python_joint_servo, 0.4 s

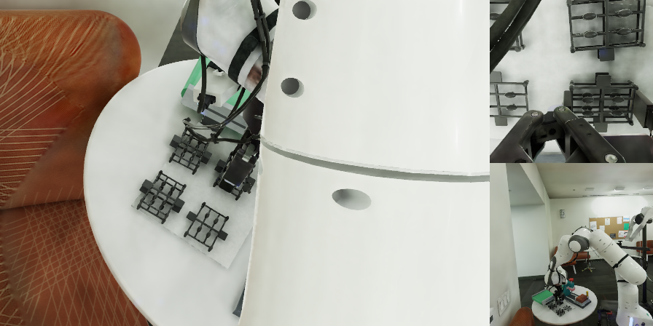R joints 5 41 -31 -119 39 150 74, 497 -272 23, 0 0 -100, 77 -64 0, 62. Camera 0 197 702, 52 -50 -69, -30 -86 40
arm.servo_j([0.081, 0.717, -0.540, -2.082, 0.677, 2.620, 1.292])
arm.gripper.move(0.062)

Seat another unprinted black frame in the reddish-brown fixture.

arm.servo_j([0.218, 0.524, -0.679, -2.264, 0.597, 2.606, 1.322])
arm.gripper.move(0.021)
